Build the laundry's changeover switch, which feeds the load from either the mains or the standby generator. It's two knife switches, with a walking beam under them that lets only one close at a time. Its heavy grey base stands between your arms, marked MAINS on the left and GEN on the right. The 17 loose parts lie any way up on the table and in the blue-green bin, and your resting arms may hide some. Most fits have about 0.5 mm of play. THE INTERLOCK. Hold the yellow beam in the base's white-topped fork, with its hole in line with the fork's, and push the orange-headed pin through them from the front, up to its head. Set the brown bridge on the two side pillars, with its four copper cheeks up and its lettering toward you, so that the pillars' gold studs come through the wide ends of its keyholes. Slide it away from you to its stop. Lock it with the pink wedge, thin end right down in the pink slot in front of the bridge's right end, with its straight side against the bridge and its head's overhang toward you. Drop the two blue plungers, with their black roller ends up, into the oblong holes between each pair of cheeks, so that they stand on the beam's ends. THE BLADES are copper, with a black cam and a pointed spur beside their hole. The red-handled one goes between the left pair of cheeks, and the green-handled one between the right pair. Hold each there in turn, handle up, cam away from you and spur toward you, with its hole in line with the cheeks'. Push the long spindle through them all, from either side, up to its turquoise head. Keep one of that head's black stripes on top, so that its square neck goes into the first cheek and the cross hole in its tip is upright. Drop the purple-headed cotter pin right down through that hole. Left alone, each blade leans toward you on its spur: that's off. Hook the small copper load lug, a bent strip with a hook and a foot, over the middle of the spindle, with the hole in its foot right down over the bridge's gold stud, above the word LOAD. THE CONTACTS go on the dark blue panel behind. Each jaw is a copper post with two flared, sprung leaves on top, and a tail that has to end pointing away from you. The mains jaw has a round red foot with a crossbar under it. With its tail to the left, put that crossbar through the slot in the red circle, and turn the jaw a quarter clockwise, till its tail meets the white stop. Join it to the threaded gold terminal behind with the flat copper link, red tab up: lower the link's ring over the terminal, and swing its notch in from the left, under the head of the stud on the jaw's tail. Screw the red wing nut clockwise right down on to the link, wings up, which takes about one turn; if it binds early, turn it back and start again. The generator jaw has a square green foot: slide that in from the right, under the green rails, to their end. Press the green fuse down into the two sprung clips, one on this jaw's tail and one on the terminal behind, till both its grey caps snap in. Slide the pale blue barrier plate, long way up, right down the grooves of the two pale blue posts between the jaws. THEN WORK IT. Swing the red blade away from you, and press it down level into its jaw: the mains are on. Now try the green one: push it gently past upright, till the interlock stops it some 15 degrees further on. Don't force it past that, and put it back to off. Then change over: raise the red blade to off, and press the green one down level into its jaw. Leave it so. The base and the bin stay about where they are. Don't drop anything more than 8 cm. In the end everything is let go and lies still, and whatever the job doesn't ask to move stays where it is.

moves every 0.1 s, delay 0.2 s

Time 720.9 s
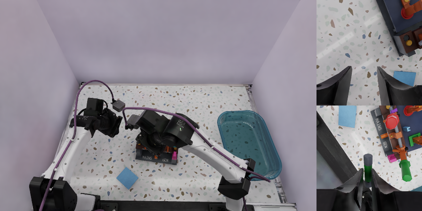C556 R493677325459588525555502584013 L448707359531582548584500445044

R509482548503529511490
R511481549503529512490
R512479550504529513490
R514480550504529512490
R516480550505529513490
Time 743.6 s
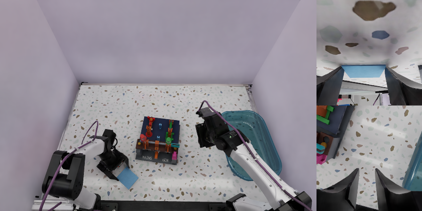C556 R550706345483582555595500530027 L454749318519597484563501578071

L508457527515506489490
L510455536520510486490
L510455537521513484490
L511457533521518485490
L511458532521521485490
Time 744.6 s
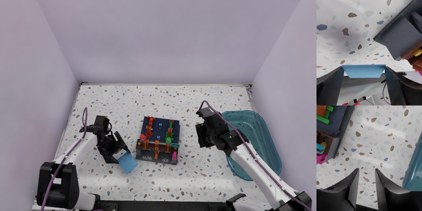C556 R550706345483582555595500530027 L458729335537592509578464551071

L511470528521527490490
L511470528522527490490
L511469528523527490490
L511469527523526490490
L510468528524526491490
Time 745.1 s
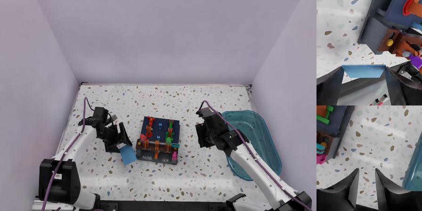C556 R550706345483582555595500530027 L460722344548586516585450519071

L510468529525525491490
L510467529526525491490
L510467528526525492490
L510467529527525492490
L510466529528525492490
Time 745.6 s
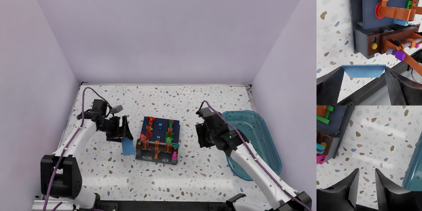C556 R550706345483582555595500530027 L462716352557579520582445484071

L510466529528525492490
L510465529528524492490
L511464529529524492490
L512464527529523492490
L514463525530523491490
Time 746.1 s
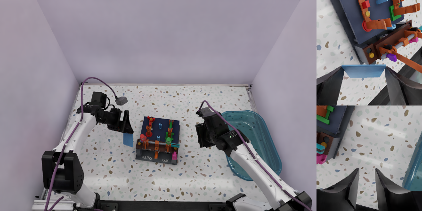C556 R550706345483582555595500530027 L464709361566571524572450451071

L517462523530524490490
L520460523530524490490
L524458519531524489490
L528457515531525488490
L532456509530525487490
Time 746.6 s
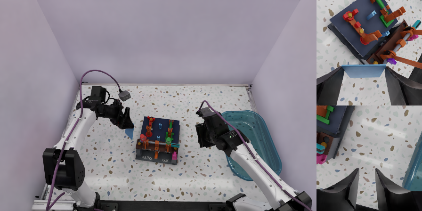C556 R550706345483582555595500530027 L468702368575562525555463426071

L536453506530526487490
L538452503530526486490
L538452501530526485490
L539455498529526485490
L540456496528526484490
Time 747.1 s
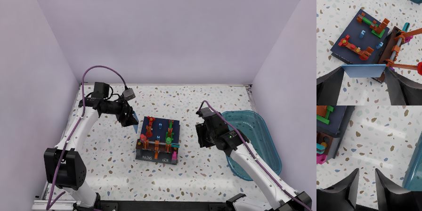C556 R550706345483582555595500530027 L477694369585549519532480407071

L545466495525527484490
L549476493521528483490
L540481495516523486490
L536493496512519487490
L532498497509517488490
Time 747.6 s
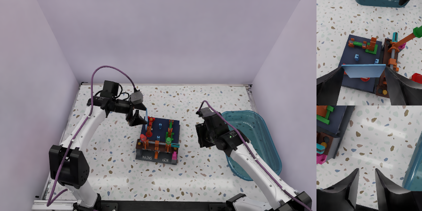C556 R550706345483582555595500530027 L491691366593536502504496400071

L532502498508516489490
L525500497506513490490
L518500498505510491490
L511496500506507491490
L509498499505506492490
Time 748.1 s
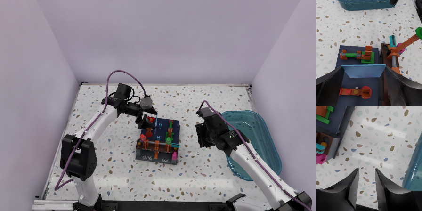C556 R550706345483582555595500530027 L500699366594533492492497400071

L507503499503506493490
L507500498503505493490
L507498498503505493490
L506496496503505493490
L506494497502505493490
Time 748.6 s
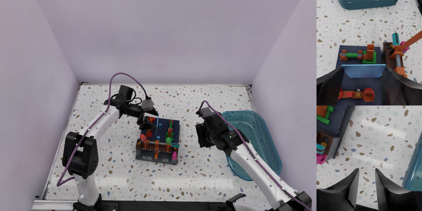C556 R550706345483582555595500530027 L500704366594533491491498400071

L506496496501505494490
L506498496501505494490
L506498496501505494490
L506495496502505493490
L506491497502505493490
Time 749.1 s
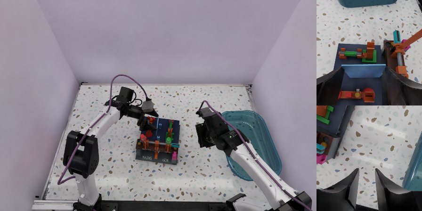C556 R550706345483582555595500530027 L500706366594533490491496400071

L506489496503505493490
L506488496503505493490
L506487496503505493490
L506488496503505493490
L506488497502504494490
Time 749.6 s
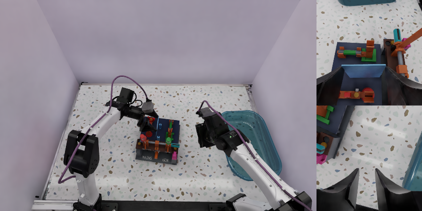C556 R550706345483582555595500530027 L500707366594532490491497401071

L505490497502503495490
L503493498501502497490
L503494498501502497490
L501496499
L500498501
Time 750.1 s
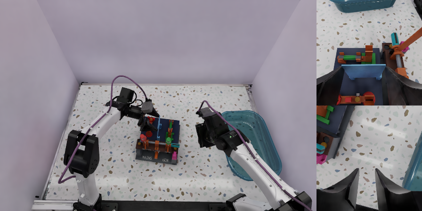C556 R550706345483582555595500530027 L502705365595527487487499401071

hold
L499500502
hold
L499500502
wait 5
L499501501
L499503500500499499490
L499504500
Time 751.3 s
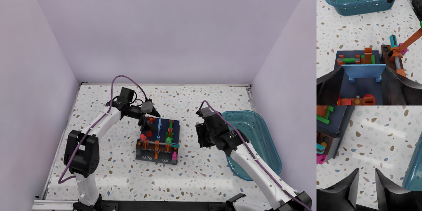C556 R550706345483582555595500530027 L502704365596526486486499401071

L499505499
L499506497
L499506496
L499506495497500500490
L499507495497500500490
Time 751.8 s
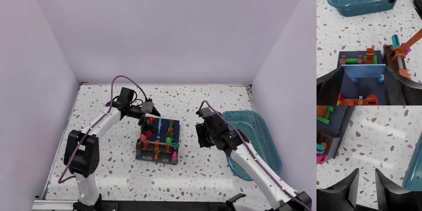C556 R550706345483582555595500530027 L502704366596526487486502401071

L499508495497500501490
L499507496497500500490
L500505497
L499506497
L500507497
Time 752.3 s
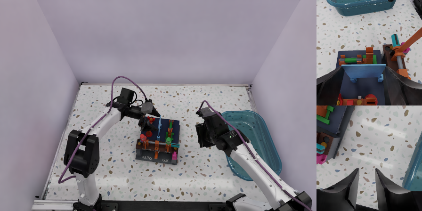C556 R550706345483582555595500530027 L502705366596526487486502401071

L499507497
L500509497
L500511497
L500514496
L500515497497500500490
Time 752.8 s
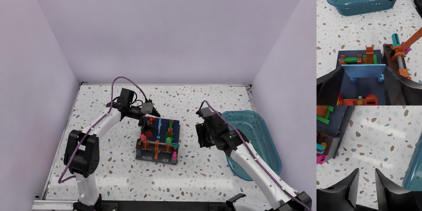C556 R550706345483582555595500530027 L502706366596526487486502401071

L500516497497500501490
L499519496496499501490
L499521497495499502490
L500500500500500500490
L500500500500500500490
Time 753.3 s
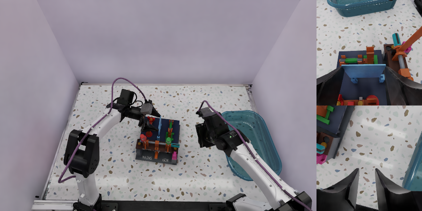C556 R550706345483582555595500530027 L502706366596523487485504401071

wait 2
L501498501499500501490
L501496502497499501490
L501493502496499502490
L502493503495499503490
L501496501495499503490
L501501500495499502490
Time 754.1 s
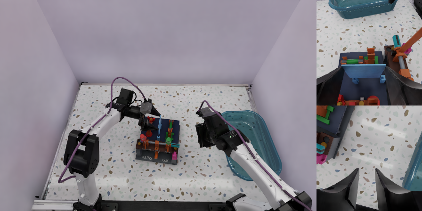C556 R550706345483582555595500530027 L502703367596523487486504401071

L500506496494499502490
L500507494495499502490
L499508493495499502490
L499509491496500502490
L499508490496500501490
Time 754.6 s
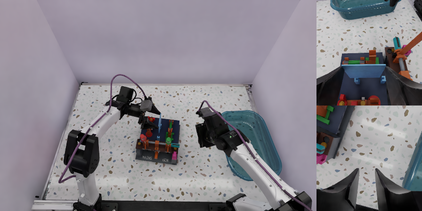C556 R550706345483582555595500530027 L502702367596524487486503401071

L498506490
L499505491
L499501494
L500497496
L500497496
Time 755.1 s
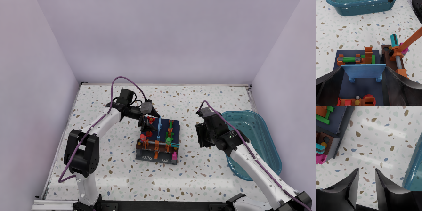C556 R550706345483582555595500530027 L502706365596525487486499401071

L500497496
L500497496
L500496496
L500496496
L500495497
L500496498
hold
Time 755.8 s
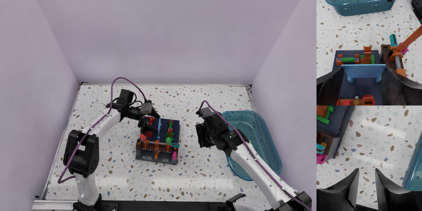C556 R550706345483582555595500530027 L502705365596524487487499401071

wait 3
L500501501
L499502501
L499503501
L499504501
L499504501
L499505501
L499506501
L499506501
L499507501
L499507502
L499507502
L499508502
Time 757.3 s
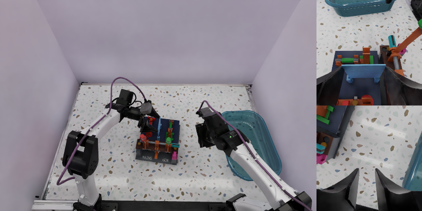C556 R550706345483582555595500530027 L502705364596524487487499401071

L500508502
L500509502
L499509502
L499509502
L499510501
L500510502
L500512502
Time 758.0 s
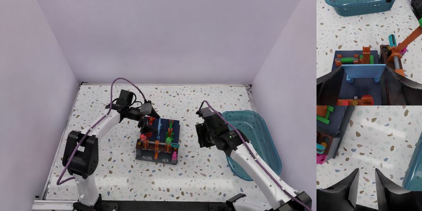C556 R550706345483582555595500530027 L502705364596524487487499401071

L500515502
L499517502
L499520502
L499523502
L500500500500500500490
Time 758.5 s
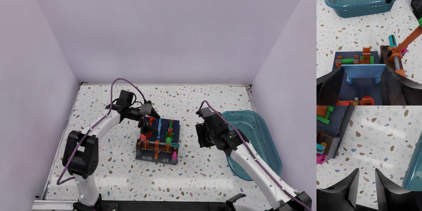C556 R550706345483582555595500530027 L502705364596522486486501401071

L500500500500500500490
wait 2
L501497501499499502490
L502493501498498504490
L502493501498498504490
L502493502499498504490
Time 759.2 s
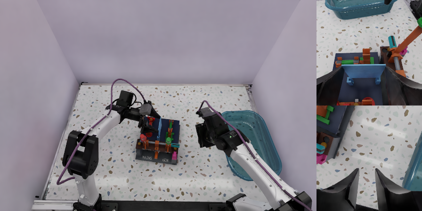C556 R550706345483582555595500530027 L502705364597522486485501401071

L499495503
L496495504
L495496505
L493497506
L495496505
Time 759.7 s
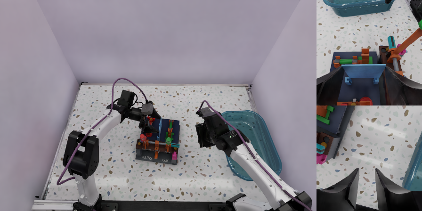C556 R550706345483582555595500530027 L503706363596525486486497401071

L495496506
L496496507
L496496507
L496496507
L496496507
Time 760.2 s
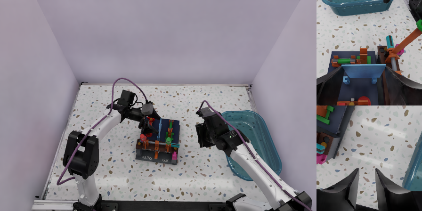C556 R550706345483582555595500530027 L502706363596525485486496401071

L496497507
L497499505
L499501502
L500503500
L501503500
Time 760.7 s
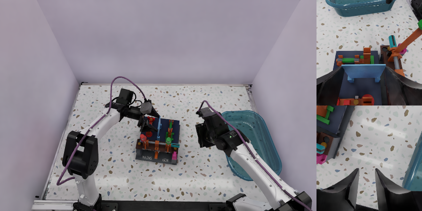C556 R550706345483582555595500530027 L501704365596525487486500401071

L501503500
L501503500
L501503500
L501503500
L501503499
L501502500
L501502499
L501502499
L501502500
L500502500
L500502500
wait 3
L499502500499500499490
L498502501
L499503500
L499503499
L499502499
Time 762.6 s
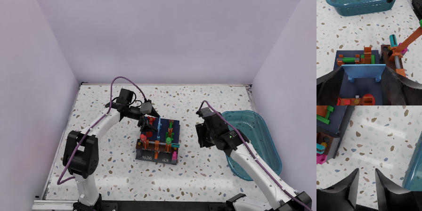C556 R550706345483582555595500530027 L501705365596525487487499401071

L498502498
L497503498
L497504498
L497505499
L498505500
L499505499
L500504499
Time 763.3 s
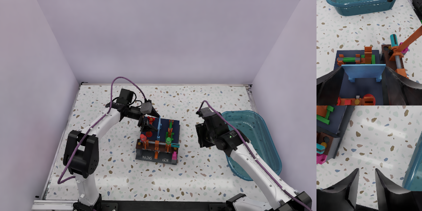C556 R550706345483582555595500530027 L501705365596525487487500401071

L500505498
L499505497
L499506495
L498506495
L497507495
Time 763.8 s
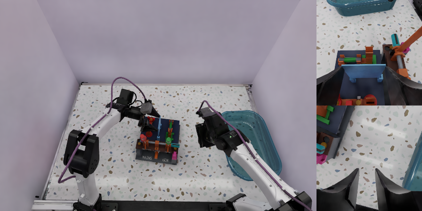C556 R550706345483582555595500530027 L502706366596524487486501401071

L495508495497500500490
L496508496497500500490
L496509497497500500490
L496511497497500501490
L496514496497500501490
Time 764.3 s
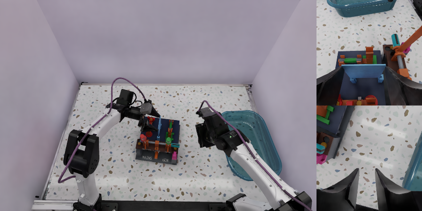C556 R550706345483582555595500530027 L502706366596524487486502401071

L497517496496500501490
L497519496496500501490
L497522497496500501490
L497524497496499502490
L500500500500500500490
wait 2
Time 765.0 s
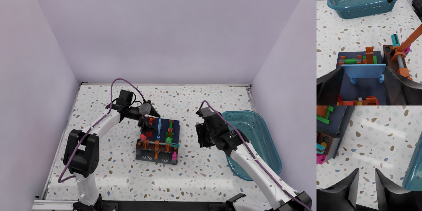C556 R550706345483582555595500530027 L502706366597521486485503401071

hold
L500498502
L501496502498499503490
L502493502497499504490
L503491501496499503490
L503493498496500502490
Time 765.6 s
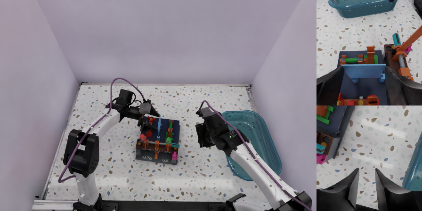C556 R550706345483582555595500530027 L501705367596523488487503401071

L502496496497500501490
L500498495497500501490
L500500493
L500500492
L499501490
